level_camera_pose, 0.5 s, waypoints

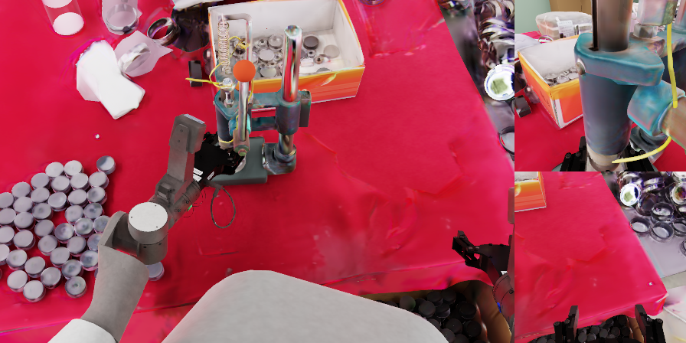R 353 847 424, 9 61 79, 100 -2 -9, 70. L -49 907 658, 49 23 84, 86 -2 -50, 39. Camera 994, 0 84 54, 100 0 0
R588712356509561579600498491070 L488727414549523584586498450039

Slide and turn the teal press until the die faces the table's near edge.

L474727416545524586589500454000
